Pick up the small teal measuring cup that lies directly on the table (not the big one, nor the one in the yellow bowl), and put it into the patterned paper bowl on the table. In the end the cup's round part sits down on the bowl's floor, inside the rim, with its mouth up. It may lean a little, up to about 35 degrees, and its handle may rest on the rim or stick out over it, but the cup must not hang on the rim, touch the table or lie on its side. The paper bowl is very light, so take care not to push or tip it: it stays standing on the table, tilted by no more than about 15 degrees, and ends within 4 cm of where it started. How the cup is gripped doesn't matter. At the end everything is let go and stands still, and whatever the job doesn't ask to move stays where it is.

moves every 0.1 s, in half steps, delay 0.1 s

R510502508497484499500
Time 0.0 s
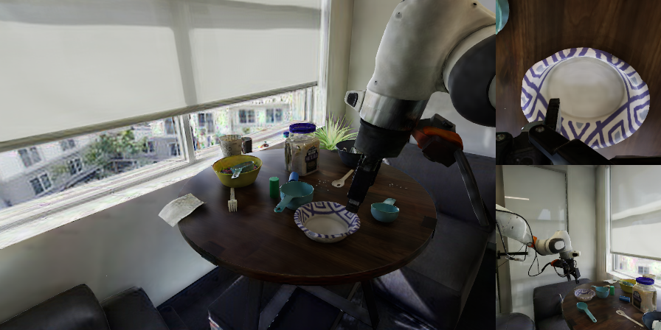C522 R549576362488598518445509417088e662487296

R522504517497468499500
R538506528494456499500
R549506533493450500500
R558506537491448501500
R564504538492446502500
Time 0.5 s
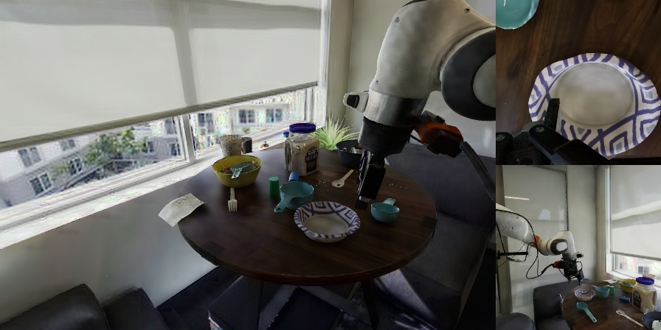C522 R553578367487598513464508407088e663487298

R570504537492446502500
R574504537492444502500
R571504531492444502500
R568504526491444501500
R546500509494460501500
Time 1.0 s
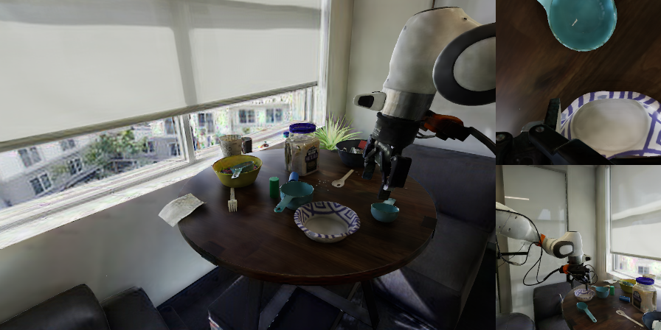C522 R566580378485599505497505400088e666487300

R538502505494460501500
R532504502491458501500
R525502499491466501500
R523504502491464501500
R519504505491464501500
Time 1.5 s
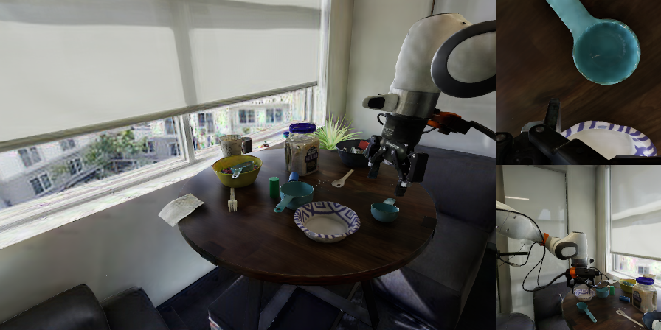C522 R574582382485599499521502402088e668487302

R515506505491464501500
R507502503494476501500
R502502503494474501500
R499502503493470500500
R500504504491466501500
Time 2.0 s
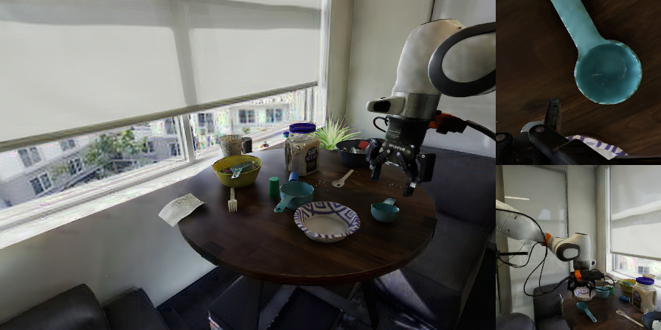C522 R577584383487599495538500407088e667487303

R500506504491460501500
R498506504488454500500
R494502501491464501500
R491498501493478500500
R491494501494488501500
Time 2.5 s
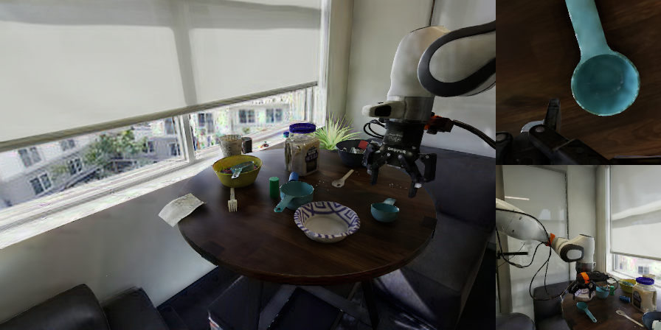C522 R579586384490599489558497418088e665487306

R492492498494494501500
R494490499495496503500
R494490499495496503500
R494492499
R496496500
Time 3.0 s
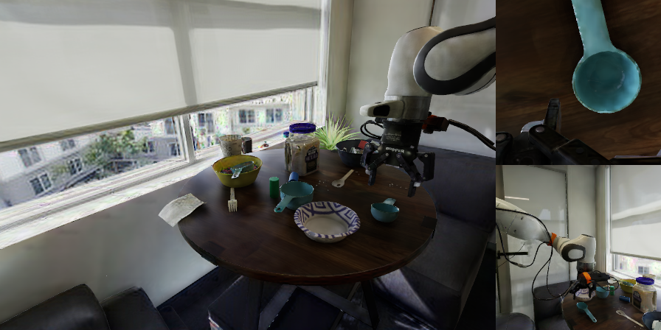C522 R578586384490599487560496420088e664487307

hold
hold
hold
hold
hold
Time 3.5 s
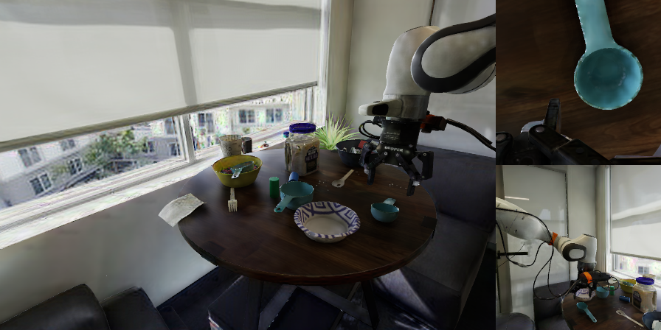C522 R578585384489598486561495421088e663487308

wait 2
R500514500
R500530500
R500548500
R498558501
R497554502
R496548500
R496540500
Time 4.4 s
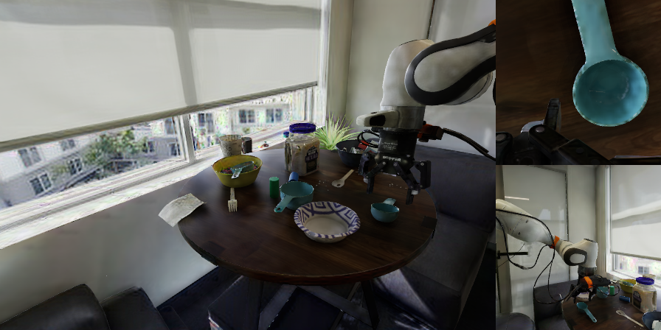C522 R578592383491598484561493421088e661487310

R496534500505502504500
R496528500505502504500
R496526500505502504500
R496526500505500504500
R494526499505500504500
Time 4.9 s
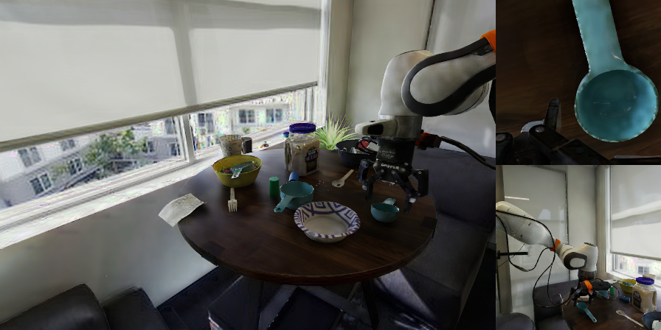C522 R577596383491598484561493421088e659488311

R494526499505500504500
R497524499505500504500
R497520499505502504500
R498516501505502504500
R498512501505502504500
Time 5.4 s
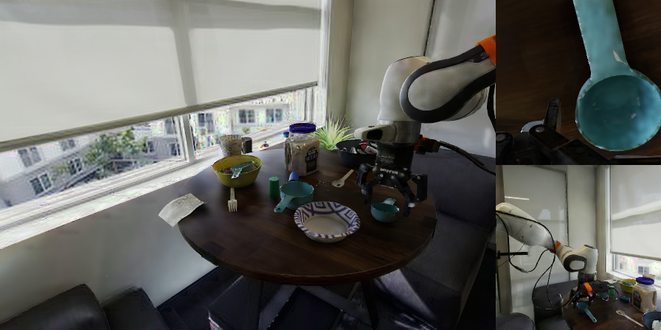C522 R577599383491598484561493421088e658488312

R498510501507500503500
R497510502507500503500
R498510501507500503500
R500508500
R502504499
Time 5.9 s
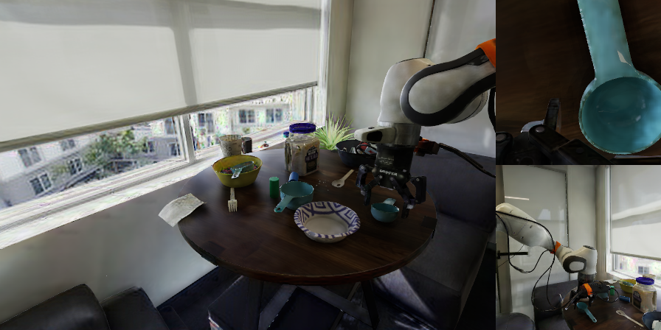C522 R577600383490598485561494421088e658488312

hold
R502496499
R502494499
R503494498
R503496498
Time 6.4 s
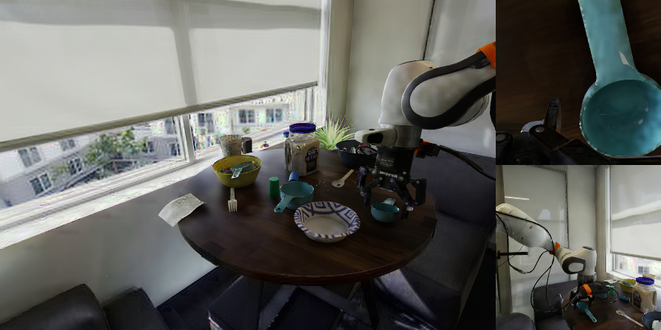C522 R576601383489598486561496421088e658488312

R504498500
R504500500
R504500502
R504500502
hold
hold
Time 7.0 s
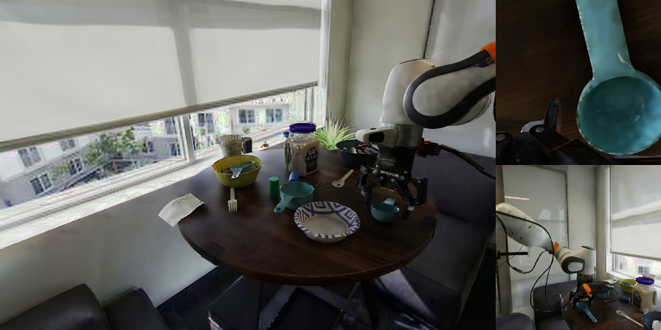C522 R577600383489598487561496421088e659488311

hold
hold
R501500502499502498460
R500500500499502498460
R500500500499502498460
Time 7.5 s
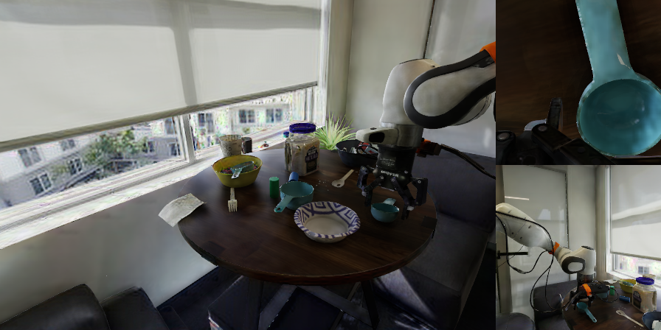C522 R577600383489599487561496421081e659488311

R499500498497502499460
R499500498497502499460
R499500498497502499460
R499500498497502499460
R499500498497502499460
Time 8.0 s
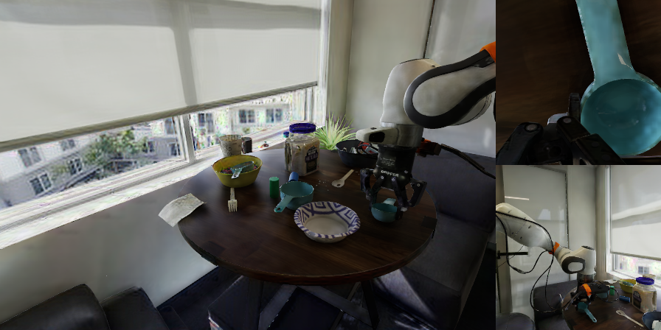C522 R577600383489599487561496421061e659488311

hold
hold
hold
hold
R497480499
R496460500
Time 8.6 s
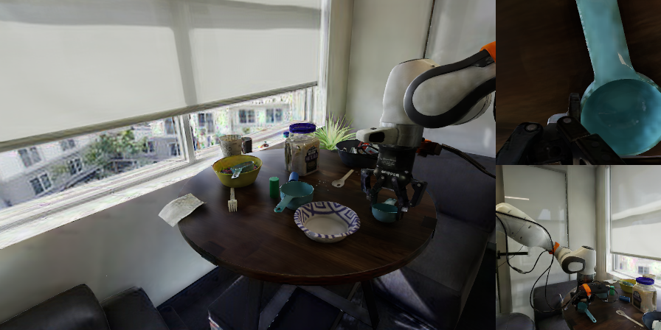C522 R577600383490599486561495421061e659488311

R485430502505500497490
R477406500513500494490
R452398494520498490490
R429400487520498487490
R412428484520498487490
